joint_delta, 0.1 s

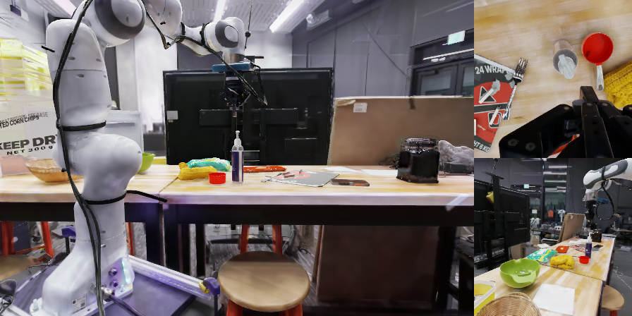R joints -2 -7 -11 -100 -1 93 -26, 504 -129 281, 0 0 -100, -23 97 0, 0. Camera -389 -572 237, 89 43 -13, 44 -90 -1

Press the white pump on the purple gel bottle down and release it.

R497497497481501517495500
